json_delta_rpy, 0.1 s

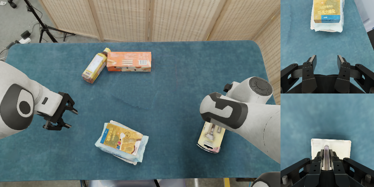R 482 -358 45, -1 0 -100, -38 -93 0, 12. L 399 257 188, -9 -30 -95, -96 28 0, 45. Camera 244 -17 867, 37 2 -93, 6 -100 0

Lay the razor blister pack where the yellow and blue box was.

{"right": {"position": {"x": 0.4, "y": 0.6, "z": -3.7}, "grip": 0.00}}
